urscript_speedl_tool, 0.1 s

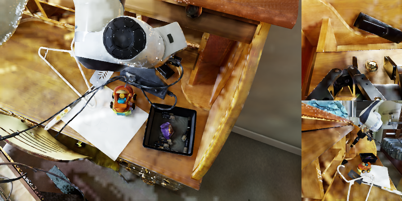R 42 505 423, 26 79 55, -90 -1 44, 43. Camera 700, -1 89 46, 100 1 0

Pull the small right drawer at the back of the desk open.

speedl(in_tool([0.001, 0.005, 0.003, 0.03, -0.01, 0.03]), a=5)
rq_move(243)
